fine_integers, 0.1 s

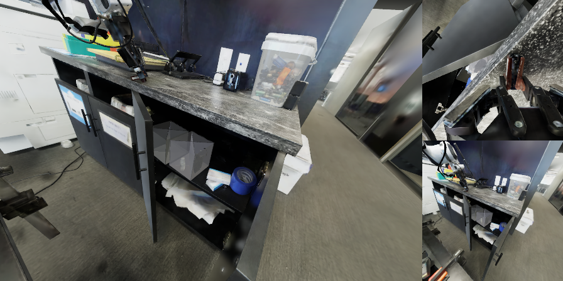R 730 329 26, 26 -33 -91, 79 62 0, 27. Camera 383 -191 128, 77 38 -52, 53 -83 19
72962,32920,2591,11971,24650,-2608,2665

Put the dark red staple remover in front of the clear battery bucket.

72983,32584,3168,12009,24770,-2616,11
